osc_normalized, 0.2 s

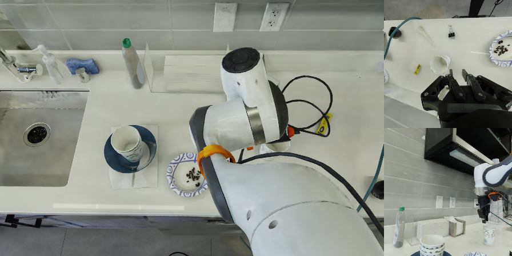R 528 -60 175, 1 -28 -96, -9 96 -28, 32. Camera 204 112 852, 45 1 -89, 2 -100 -1

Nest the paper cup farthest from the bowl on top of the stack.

[0.004, -0.119, -0.125, 0.008, -0.005, -0.002, 0.25]
